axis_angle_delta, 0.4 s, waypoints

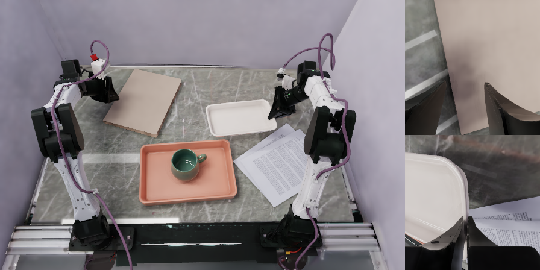R 429 -286 104, 25 48 -84, 13 -88 -46, 6. L 545 340 85, 61 -50 -62, -49 -85 21, 53. Camera -190 6 966, 52 -3 -85, -2 -100 2

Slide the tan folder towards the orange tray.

right position: 0.0 0.0 0.0; rotation: 0.65 -0.75 0.09 0.1; gripper: 0.0
left position: 1.1 0.8 -1.0; rotation: -0.71 -0.21 -0.67 4.8; gripper: 5.4
